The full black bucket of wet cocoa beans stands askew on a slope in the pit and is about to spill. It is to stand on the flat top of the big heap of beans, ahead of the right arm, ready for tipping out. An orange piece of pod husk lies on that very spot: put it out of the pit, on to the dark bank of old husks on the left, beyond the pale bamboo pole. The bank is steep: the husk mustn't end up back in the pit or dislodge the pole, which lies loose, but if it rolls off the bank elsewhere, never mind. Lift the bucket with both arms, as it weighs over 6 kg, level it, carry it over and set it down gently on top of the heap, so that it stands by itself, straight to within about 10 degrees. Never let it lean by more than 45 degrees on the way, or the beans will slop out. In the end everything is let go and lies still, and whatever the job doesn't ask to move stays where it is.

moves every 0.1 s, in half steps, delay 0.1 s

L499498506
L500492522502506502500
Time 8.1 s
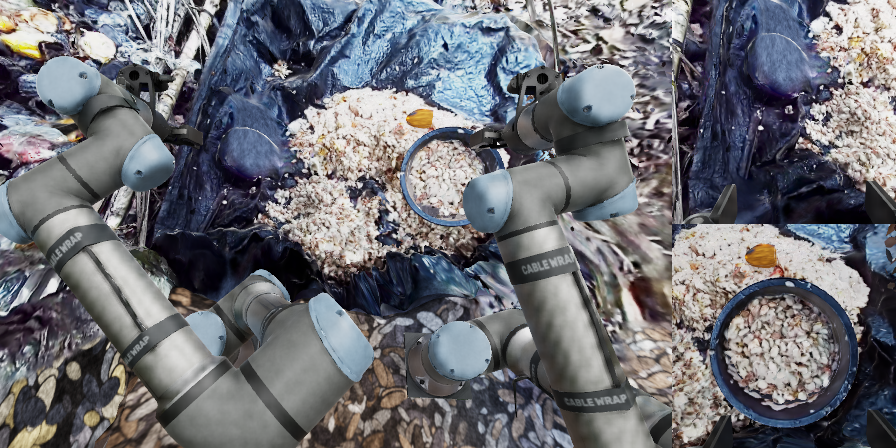C560 R587645379504587549600499493088 L412648386503588547600499495088

L500482546502514502500
L502470581503524506500
L509464619505536509500
L519460659507546511500
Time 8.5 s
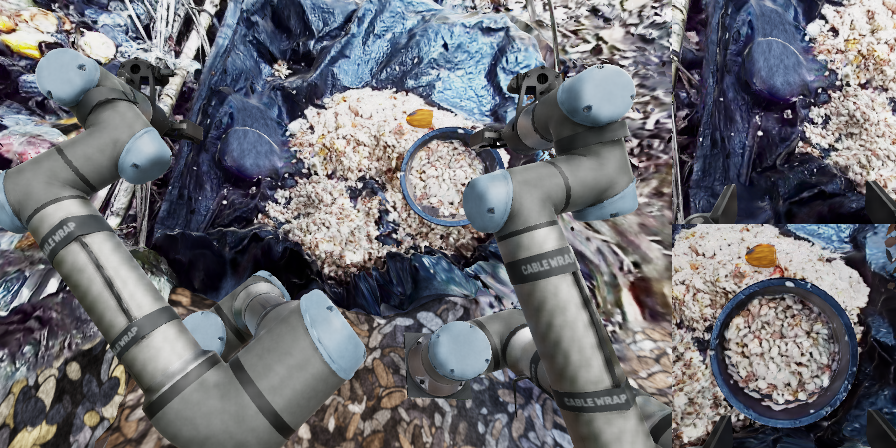C560 R587645379504587549600499493088 L413646391504588547600500491088

L537464698509554511500
L560474737511562513500
L556484692509550509500
L584498717511556511500
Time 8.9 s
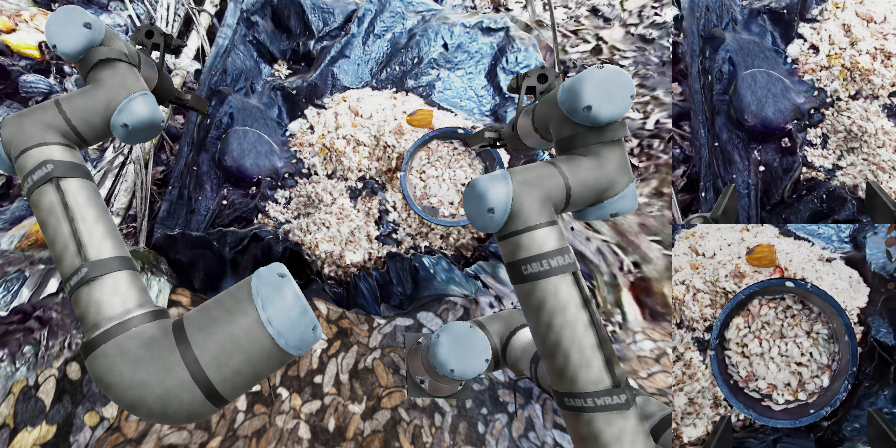C560 R587645379504587549600499493088 L416642412510587548595505470088

L618518738511560511500
L602518695509550509500
L643540723511556509500
L615536664509542507500
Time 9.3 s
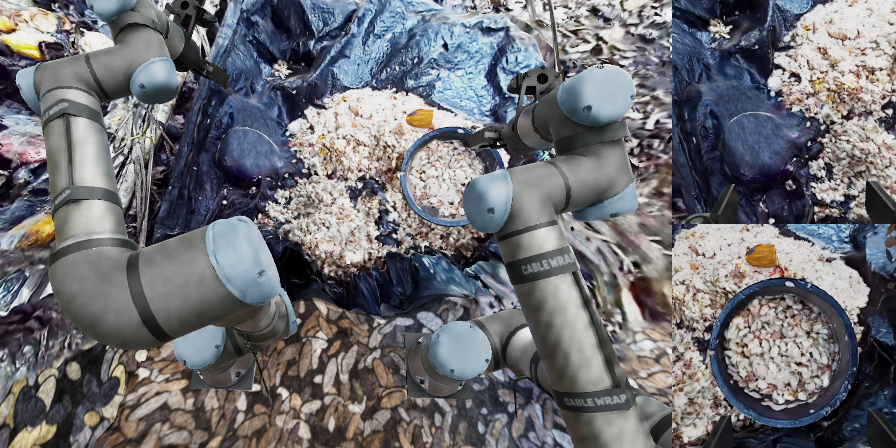C560 R587645379504587549600499493088 L427643438518586548586510450088

L664560693511552507500
L633550645510540505500
L690578675511550507500
L652562633510538505500
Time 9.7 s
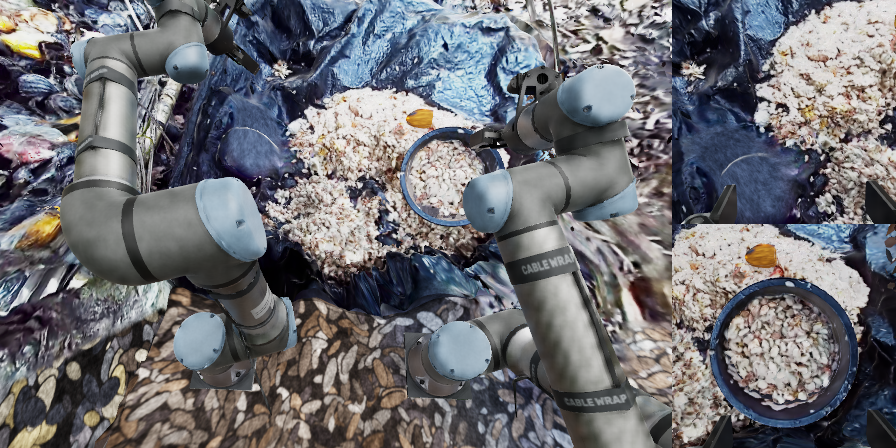C560 R587645379504587549600499493088 L443648460525584547574515435088

L714594655511550507500
L670576617510538505500
L733612631514548505500
L684590596510538505500
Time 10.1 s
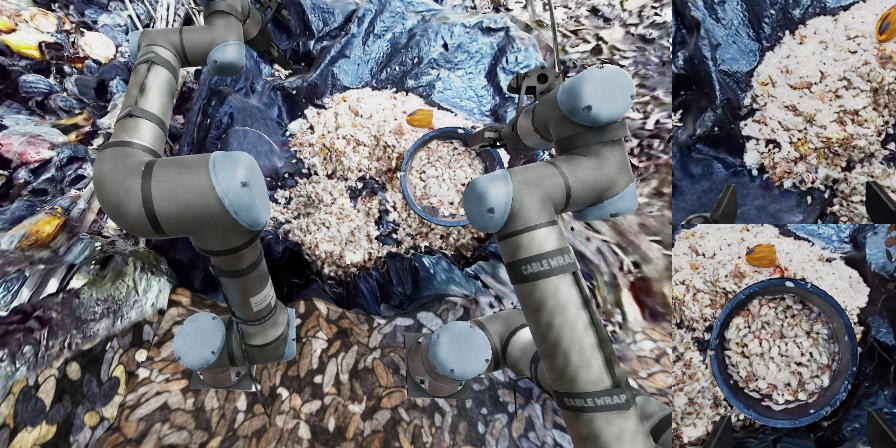C560 R587645379504587549600499493088 L465658477531583546561520423088

L745624602512546505500
L694598575510536503500
L750632572512544503500
L694604551510534503500
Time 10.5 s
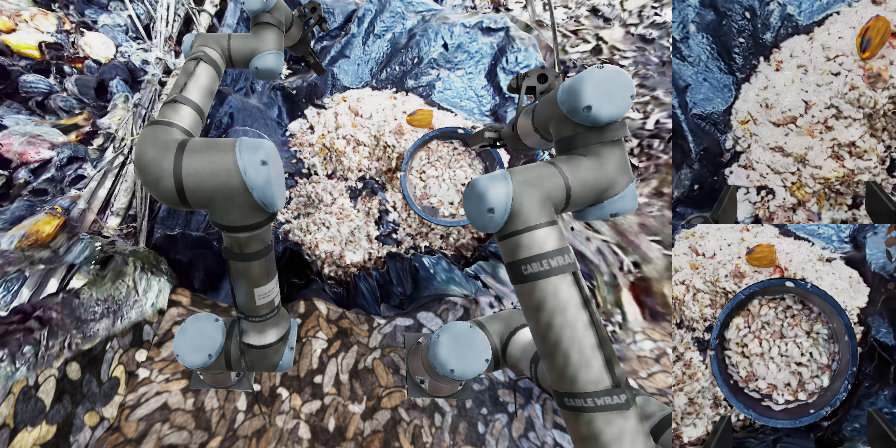C560 R587645379504587549600499493088 L490671489537582543546524415088

L745636544512542503500
L688604528510532503500
L731632518510538503500
L678602509508528501500
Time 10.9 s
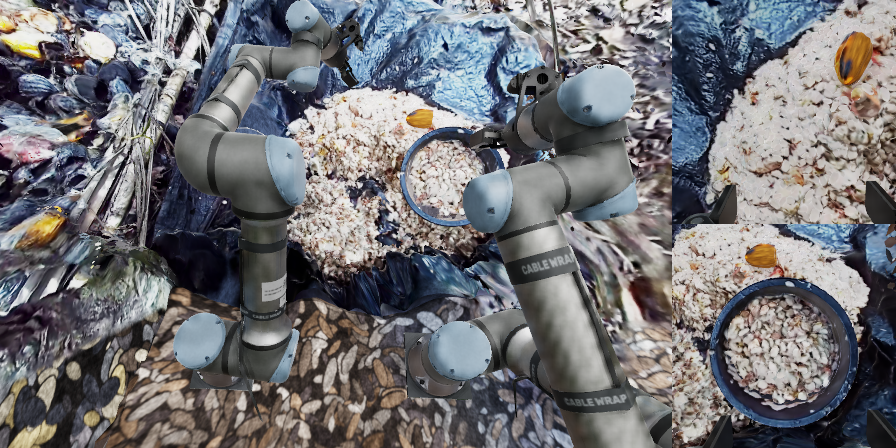C560 R587645379504587549600499493088 L516685494543581541532528410088

L709624498510534501500
L725638483510536501500
L680612483508530501500
L679614475508528501500
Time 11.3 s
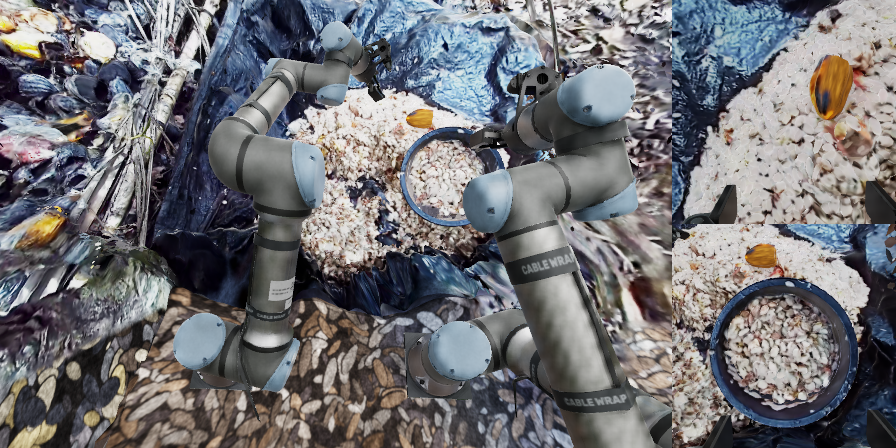C560 R587645379504587549600499493088 L540699495548580537519532407088

L656600471508524501500
L625582474506520501500
L588558480504514500500
L553536487504508500500
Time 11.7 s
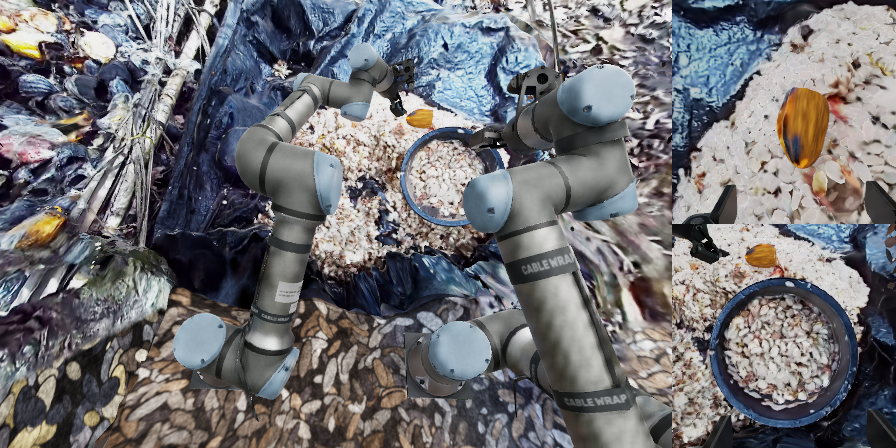C560 R587645379504587549600499493088 L559711492551579534509535407088

L529518495
L514510497
L508504501
L504502500
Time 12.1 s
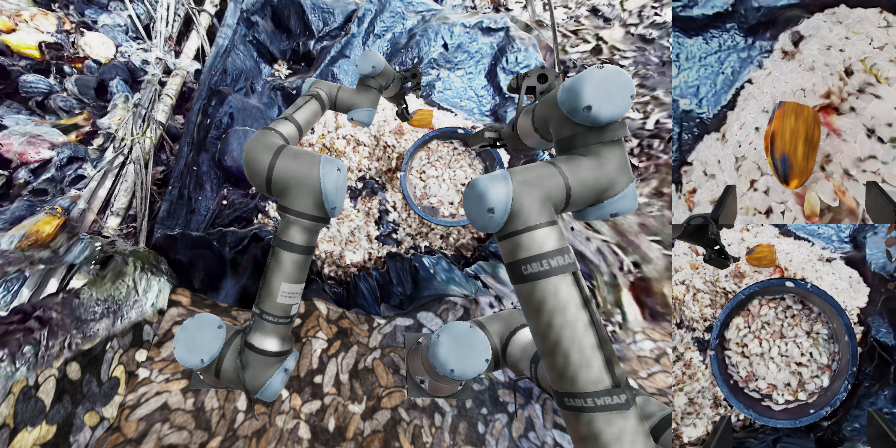C560 R587645379504587549600499493088 L564715490552578534507536407088

hold
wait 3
L506508505
L513518509
L519526514
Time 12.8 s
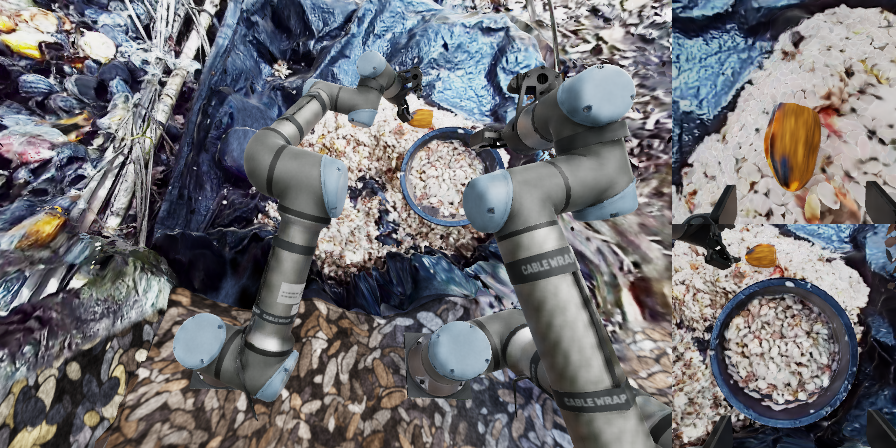C560 R587645379504587549600499493088 L565715491552578534507536407088

L525532516
L527534517
L523532514
L523532514
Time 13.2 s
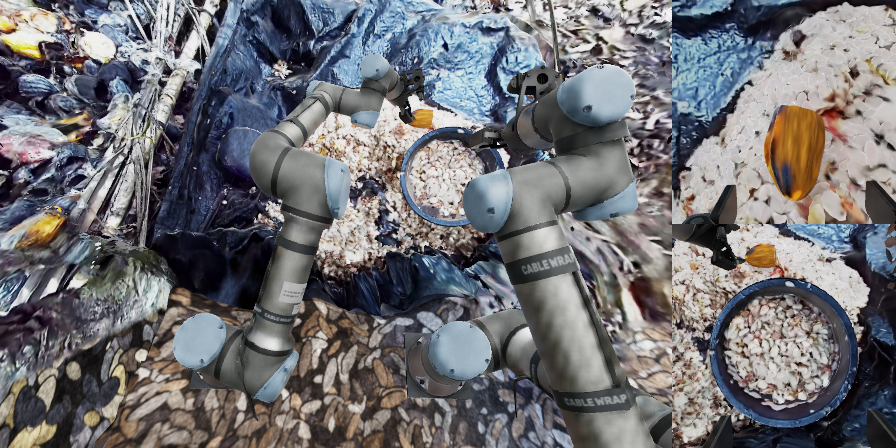C560 R587645379504587549600499493088 L567718493552578534507536407088

L523534514
L525536514
L527538517
L527538517
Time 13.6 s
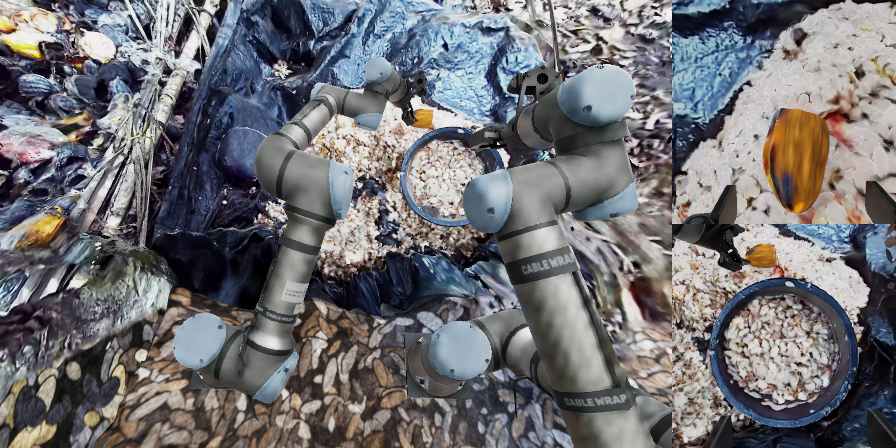C560 R587645379504587549600499493088 L570722494552578534507536407088

L527538517
L527538517
L527540517
L527540517
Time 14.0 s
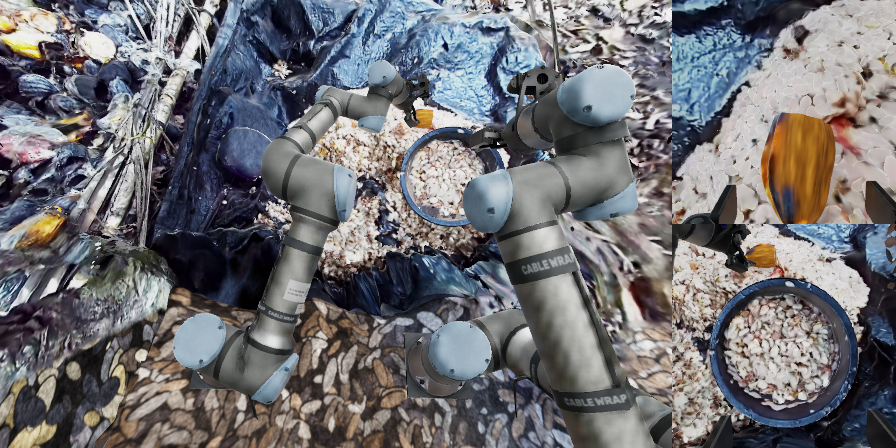C560 R587645379504587549600499493088 L574727497552578534507536407088

L527540517
L525540514
L525540514
L521534512
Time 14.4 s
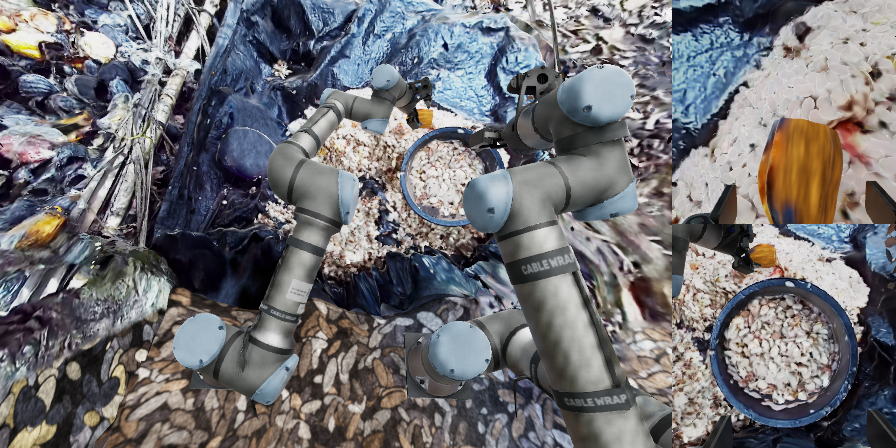C560 R587645379504587549600499493088 L577731499552578534507536407088

L515526509
L511520507
L508514505498500500460
L504508502498500500460
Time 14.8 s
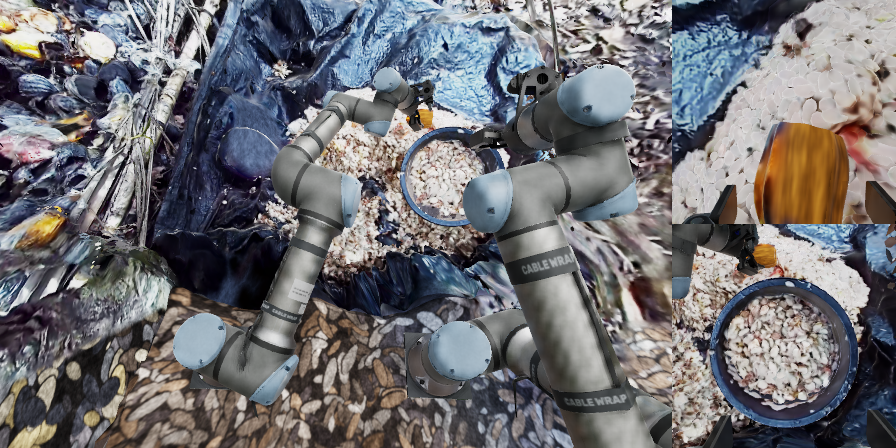C560 R587645379504587549600499493088 L579735500552578534507536407088

L502506500498500500460
hold
L500502498498500500460
L500502498498500500460
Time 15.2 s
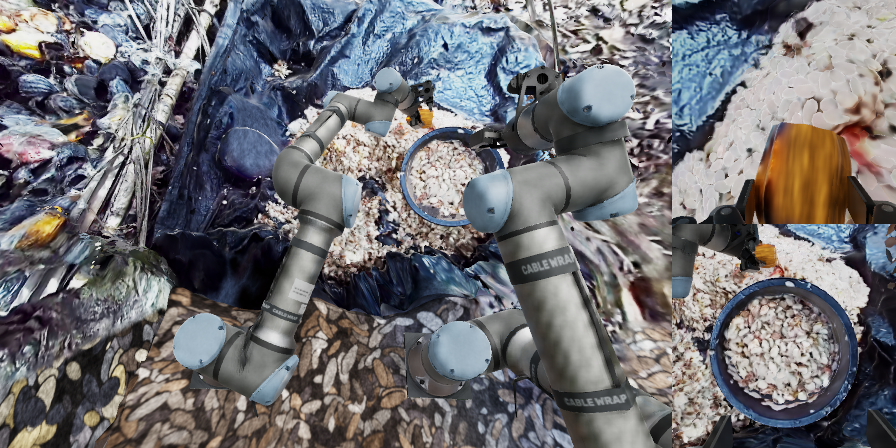C560 R587645379504587549600499493088 L579735500552578534507536407065

L500502498498500500460
L500504498500500500460
hold
hold
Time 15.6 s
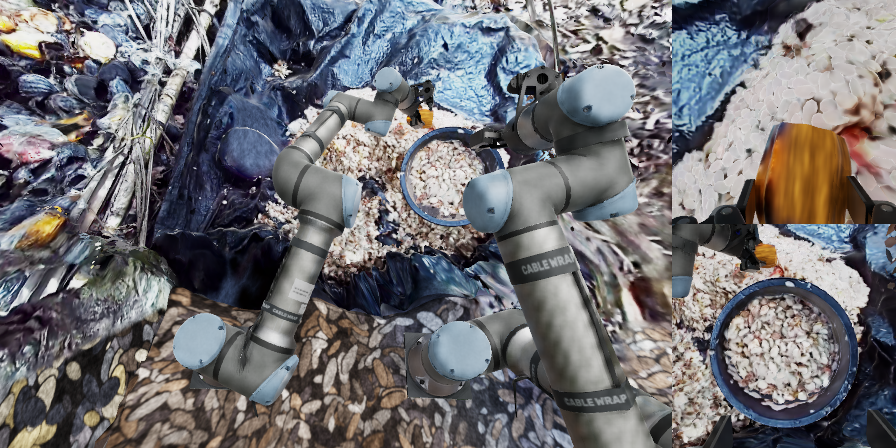C560 R587645379504587549600499493088 L579735500552578534507536407065

hold
hold
L496492496
L495480493
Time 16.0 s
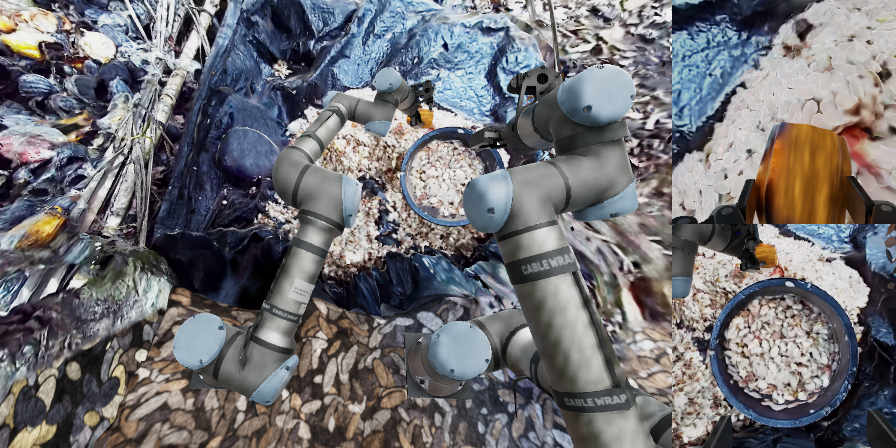C560 R587645379504587549600499493088 L579735500553578534507536407064

L493476491
L491466489
L491458489500500502460
L489452489500500500460
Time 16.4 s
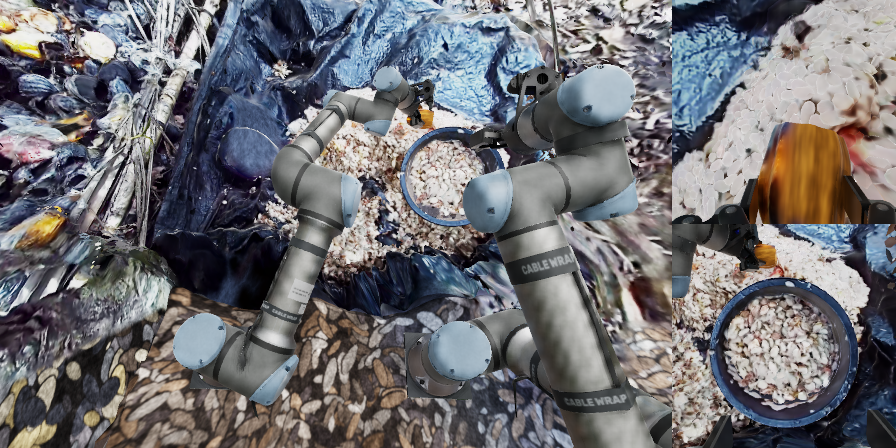C560 R587645379504587549600499493088 L579734499552578533507535407061

L489444489502500500460
L491452491502500500460
L489452491
L489452491
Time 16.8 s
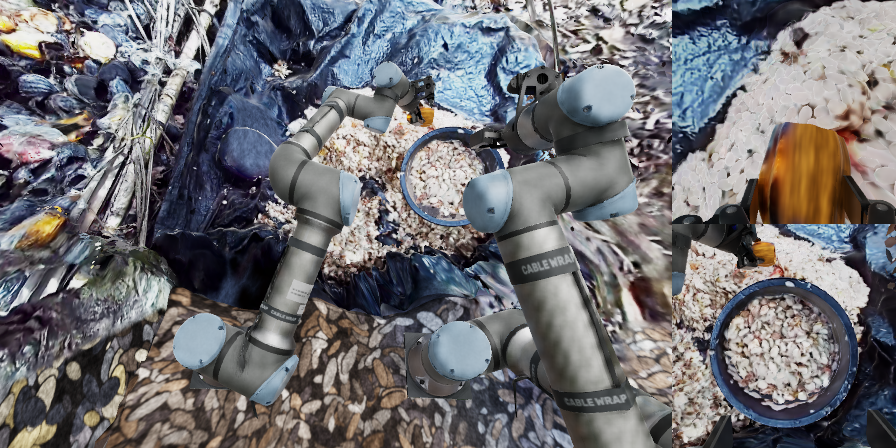C560 R587645379504587549600499493088 L578729497552579533507535407061

L491458493
L492466497
L494474499
L494480501
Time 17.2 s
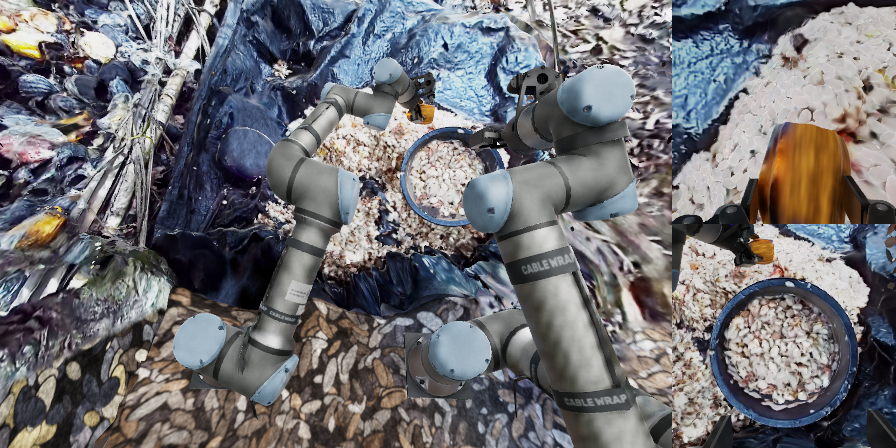C560 R587645379504587549600499493088 L577725496552579533507535407061

L496484502
L496488502
L496488502
L496490502
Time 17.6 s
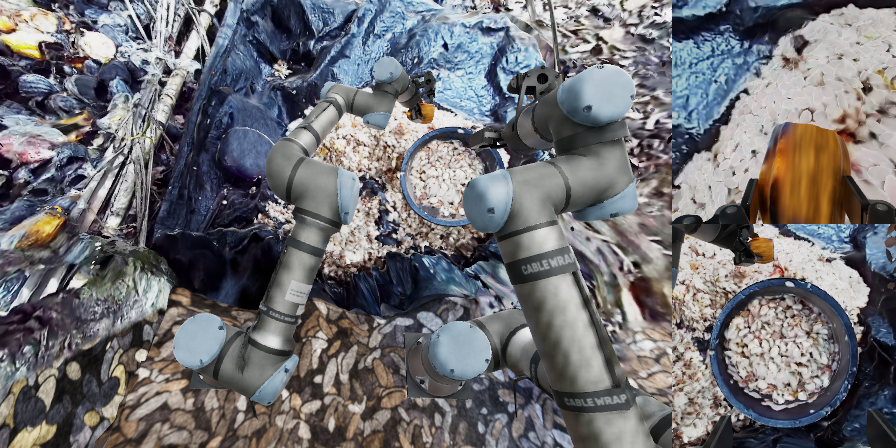C560 R587645379504587549600499493088 L577724496552579533507535407061

L498492504
L498494504
hold
hold
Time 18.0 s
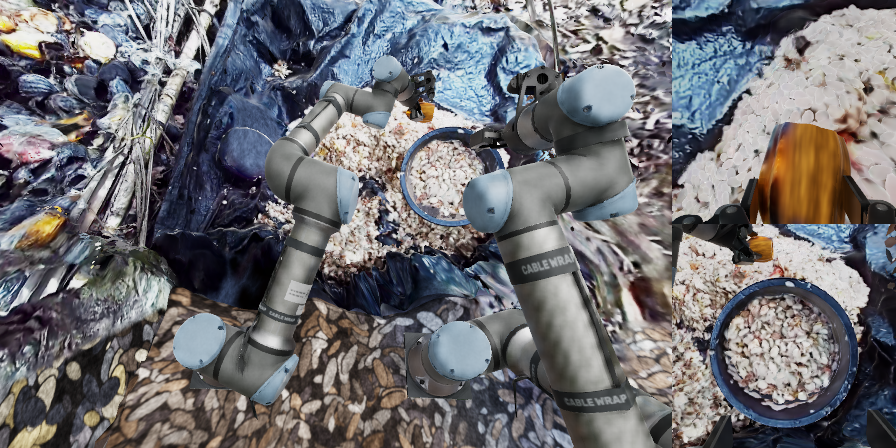C560 R587645379504587549600499493088 L577723496552578534507536407060

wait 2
L493500505498496500490
L466498519496488502490
L422492541492476503490
L367486566485460505490
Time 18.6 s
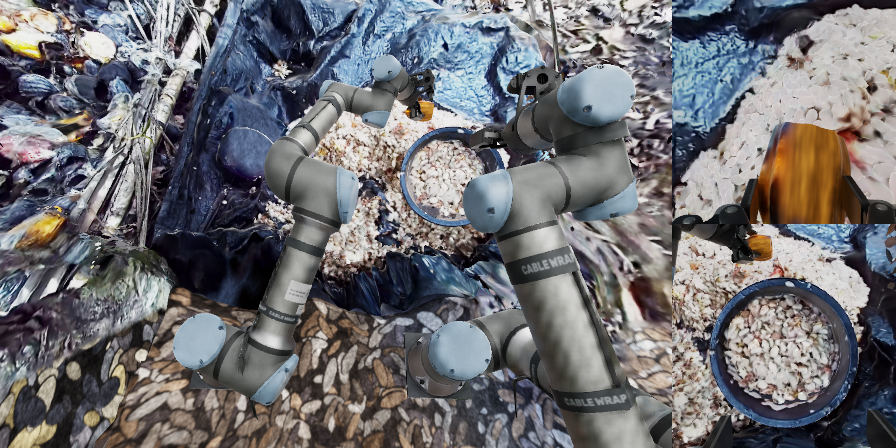C560 R587645379504587549600499493088 L575722498551579535508536407060

L307474590482444504490
L245468606477426506490
L287474586482438504490
L242468590479426506490
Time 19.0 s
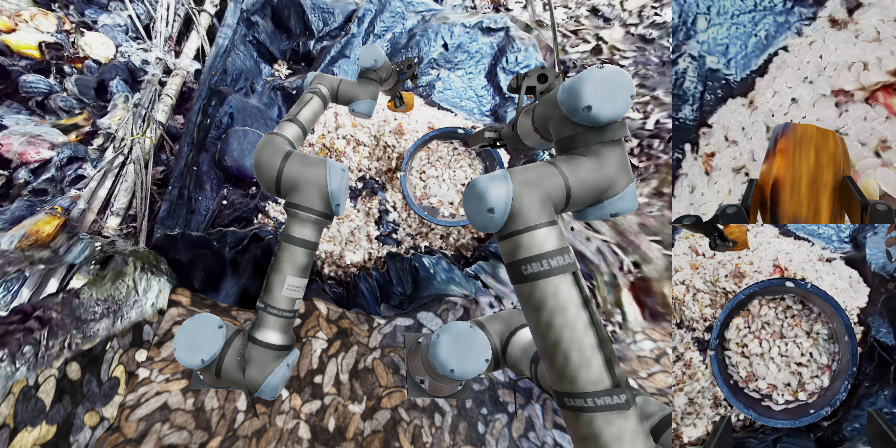C560 R587645379504587549600499493088 L555719508542582539527530408060

L305476562483446504490
L247468566480430504490
L303474547486446503490
L230462550482426504490
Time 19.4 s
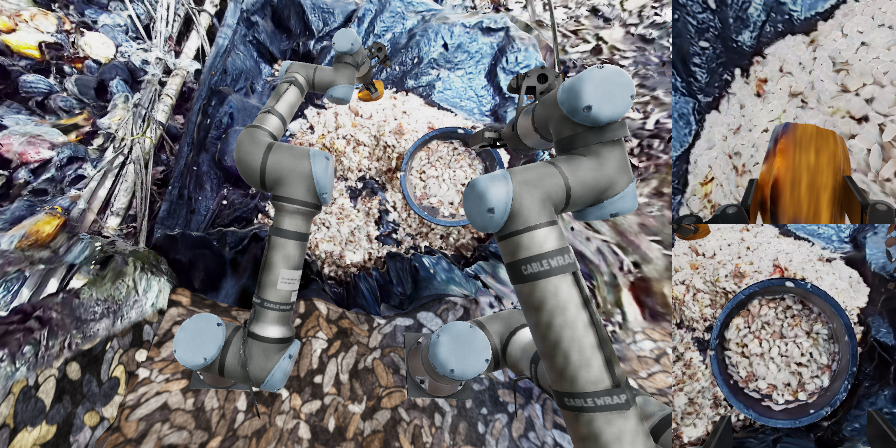C560 R587645379504587549600499493088 L528715517529586543550524417060

L288472536486442503490
L212458533483420504490
L275468521488438503490
L198454511483416504490
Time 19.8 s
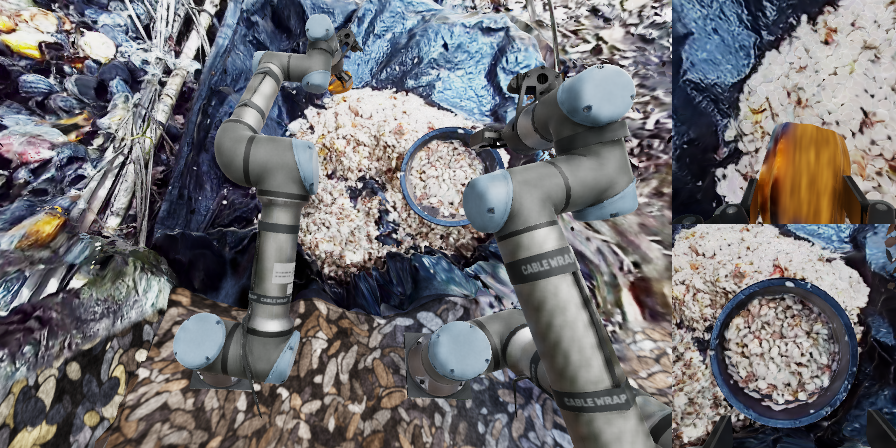C560 R587645379504587549600499493088 L499711523516589544571520432060

L265464504488434503490
L188448488485412505490
L256460485489432505490
L184444462487410507490
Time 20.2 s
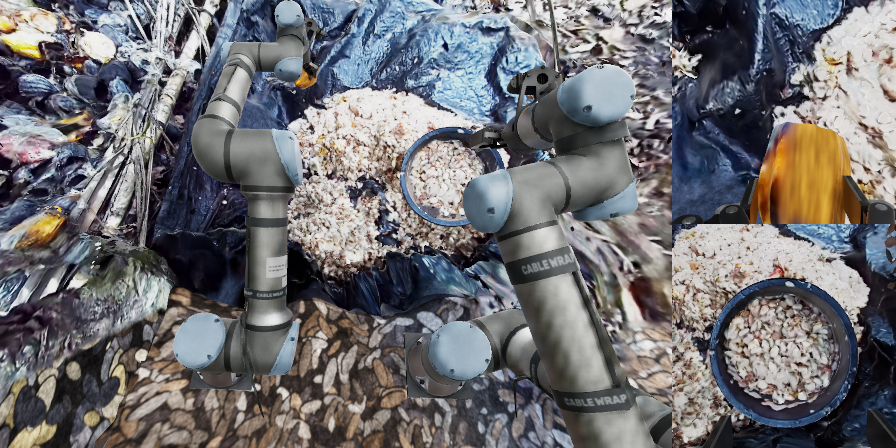C560 R587645379504587549600499493088 L466705524501591542588519457060

L254456464491430505490
L187440436491410507490
L258454445493430505490
L195438410493410509490
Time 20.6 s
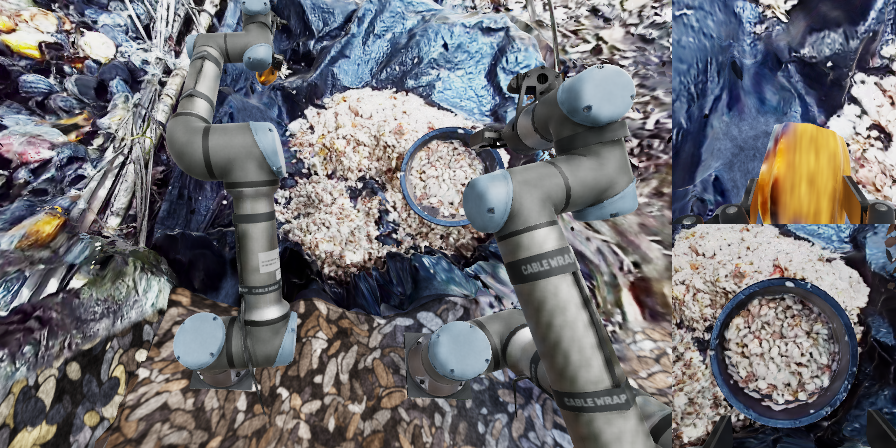C560 R587645379504587549600499493088 L432699520486592536597520487060

L266452425495430508490
L207434388495412510490
L278450408495432508490
L227432369497414512490
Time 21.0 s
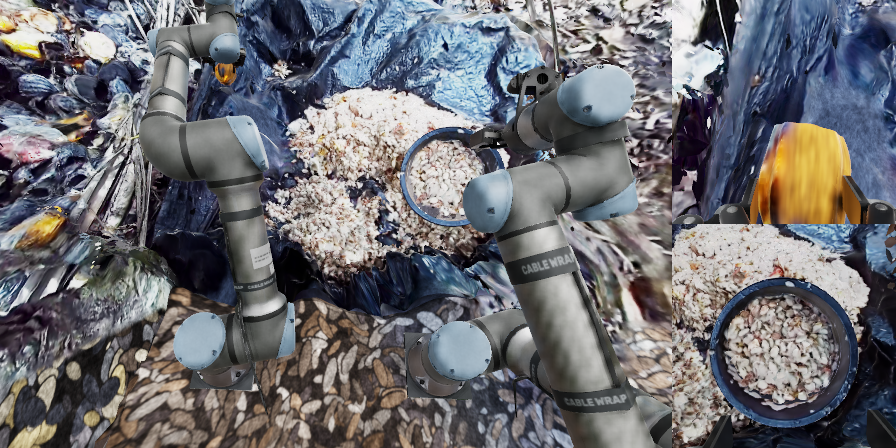C560 R587645379504587549600499493088 L400692511472592527595523519060

L293448394497434510490
L249432353497418514490
L310448383499436510490
L274432344499422514490
